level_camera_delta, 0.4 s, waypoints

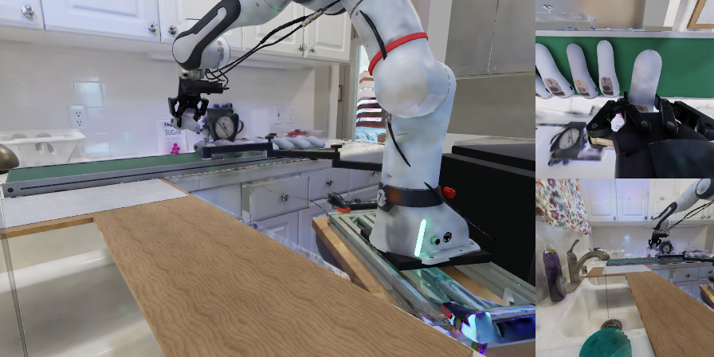R -291 65 1159, -19 94 28, -81 1 -59, 57. Camera 237, 0 22 97, 100 0 0

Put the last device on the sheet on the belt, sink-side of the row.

R496561507500500500460
